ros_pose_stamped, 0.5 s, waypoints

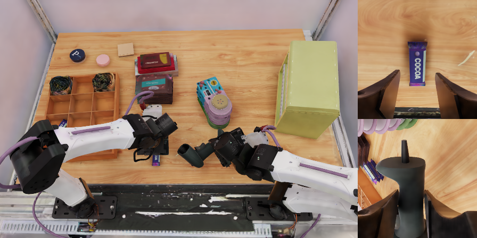R 186 -114 83, 70 16 -70, -58 -44 -68, 35. L 185 87 47, 42 0 -91, 2 -100 1, 49. Camera -187 -27 936, 48 3 -88, 1 -100 -3
right_pose: {position: {x: 0.1862, y: -0.1139, z: 0.0825}, orientation: {x: -0.800, y: 0.458, z: -0.286, w: 0.261}}
right_gripper: {position: 0.0350}
left_pose: {position: {x: 0.1853, y: 0.0875, z: 0.0469}, orientation: {x: 0.977, y: 0.011, z: 0.214, w: 0.002}}
left_gripper: {position: 0.0491}

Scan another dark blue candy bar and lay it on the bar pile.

right_pose: {position: {x: 0.1862, y: -0.1142, z: 0.0823}, orientation: {x: -0.801, y: 0.458, z: -0.286, w: 0.260}}
right_gripper: {position: 0.0000}
left_pose: {position: {x: 0.1837, y: 0.0873, z: 0.0173}, orientation: {x: 0.978, y: 0.012, z: 0.211, w: -0.003}}
left_gripper: {position: 0.0489}
